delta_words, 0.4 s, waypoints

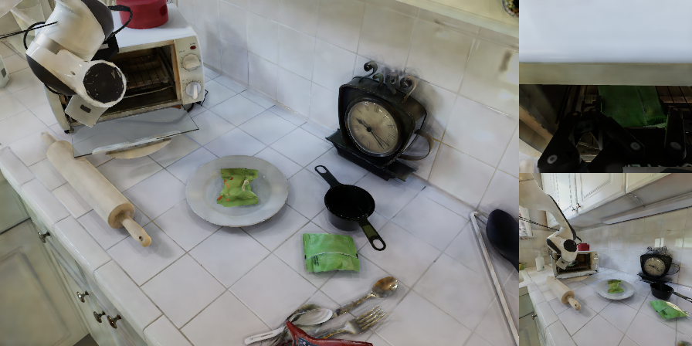R -403 573 954, -38 49 78, 90 1 43, 72. Camera 659, 0 67 74, 100 0 0

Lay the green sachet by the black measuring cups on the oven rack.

R left 2 up 13 away 2 tipaway 1 ccw 1
